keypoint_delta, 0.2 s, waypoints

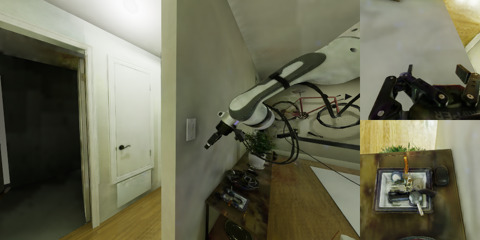R 165 183 573, -49 81 33, -57 0 -82, 88. Camera 643, 0 6 100, 100 -1 0

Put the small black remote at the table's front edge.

R510531514498502494505502501
